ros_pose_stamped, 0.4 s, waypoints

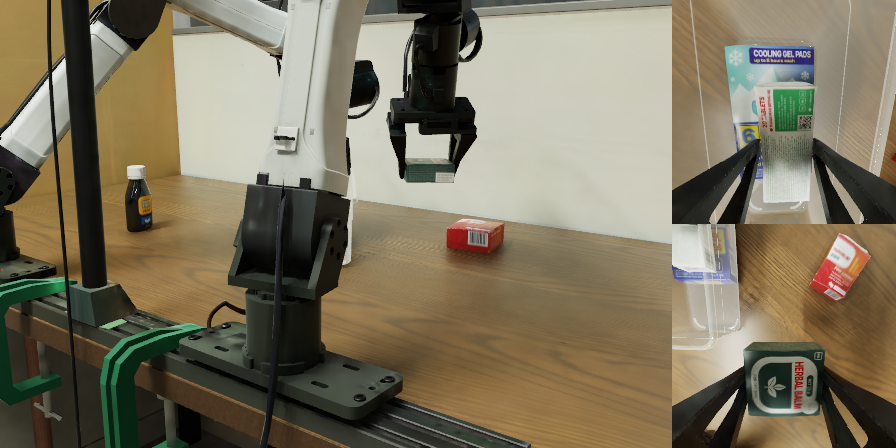R 392 -160 143, 21 15 -97, 62 -79 1, 62. L 450 67 70, 27 14 -95, 61 -79 6, 50. Camera -391 -601 271, 78 59 -22, 60 -80 0
right_pose: {position: {x: 0.3920, y: -0.1604, z: 0.1431}, orientation: {x: -0.937, y: -0.324, z: -0.123, w: 0.040}}
right_gripper: {position: 0.0623}
left_pose: {position: {x: 0.4504, y: 0.0671, z: 0.0703}, orientation: {x: -0.935, y: -0.321, z: -0.150, w: 0.021}}
left_gripper: {position: 0.0498}

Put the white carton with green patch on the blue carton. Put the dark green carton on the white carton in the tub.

right_gripper: {position: 0.0480}
left_pose: {position: {x: 0.4384, y: 0.0702, z: 0.0509}, orientation: {x: -0.941, y: -0.311, z: -0.126, w: 0.039}}
left_gripper: {position: 0.0648}
